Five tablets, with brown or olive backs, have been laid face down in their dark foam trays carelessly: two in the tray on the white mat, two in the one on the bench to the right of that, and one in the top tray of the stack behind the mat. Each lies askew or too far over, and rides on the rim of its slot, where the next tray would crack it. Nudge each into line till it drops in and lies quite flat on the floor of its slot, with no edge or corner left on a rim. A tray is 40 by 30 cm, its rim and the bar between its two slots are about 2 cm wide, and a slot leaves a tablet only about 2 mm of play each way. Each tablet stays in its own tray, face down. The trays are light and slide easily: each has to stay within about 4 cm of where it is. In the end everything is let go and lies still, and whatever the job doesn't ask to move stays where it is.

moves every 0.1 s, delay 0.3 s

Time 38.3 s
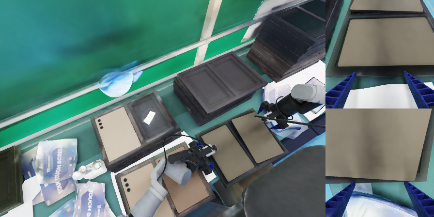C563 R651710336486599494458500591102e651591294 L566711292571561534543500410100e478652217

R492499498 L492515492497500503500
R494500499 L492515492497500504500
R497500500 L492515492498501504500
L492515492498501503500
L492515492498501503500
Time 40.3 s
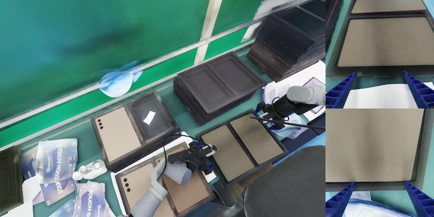C563 R646710335486599494458500591102e651590294 L566711292572561534542500409100e478652217

L492515492498501503500
L492515492498501503500
R503497500 L492515492497500503500
R505494501 L492515492497500504500
R504487497499498499500 L492515492498501504500
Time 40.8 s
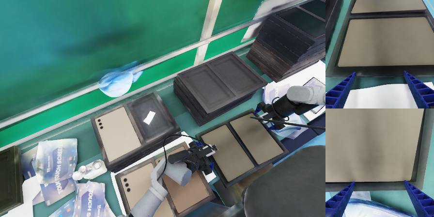C563 R646710335486599494458500591102e651589294 L566711292571561534542501409100e478652217

R502482492499495499500 L492515492498501504500
R494482476498485498500 L492515492498501503500
R489485460497476496500 L492515492498501503500
R483492449496471497500 L492515492497501503500
R483497445497468498500 L492515492497500504500
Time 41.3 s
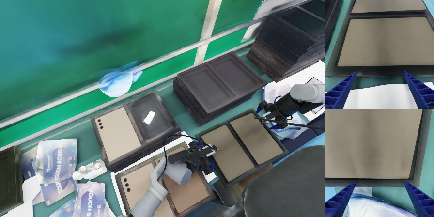C563 R646705333487599492452501588102e652585292 L566711292571561534543500409100e478652217

R485499443498467498500 L492515492498500504500
R487499443498467499500 L492515492498501504500
R489498444498467501500 L492515492498501503500
R492497445499467502500 L492515493498501503500
R495498450500470504500 L492515492497501503500
